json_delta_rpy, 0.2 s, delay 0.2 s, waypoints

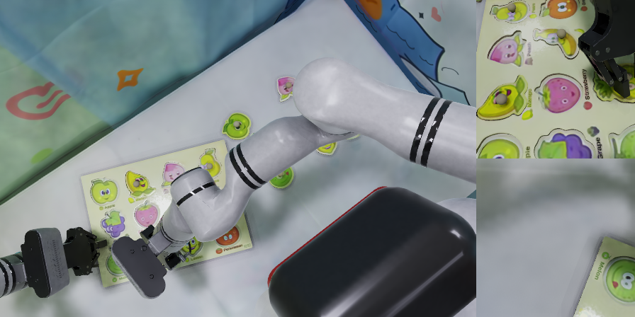R 228 197 23, 1 43 -90, 100 6 4, 23. L 308 271 18, -10 -49 -87, -90 42 -14, 0. Camera 164 45 864, 14 -10 -99, -61 -80 0

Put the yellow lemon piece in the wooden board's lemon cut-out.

{"right": {"position": {"x": 1.0, "y": -1.9, "z": 0.4}, "rotation": {"roll": 0.2, "pitch": -0.2, "yaw": -0.2}, "grip": 0.37}, "left": {"position": {"x": -0.7, "y": 0.3, "z": -0.2}, "rotation": {"roll": 0.0, "pitch": 0.1, "yaw": 0.2}}}
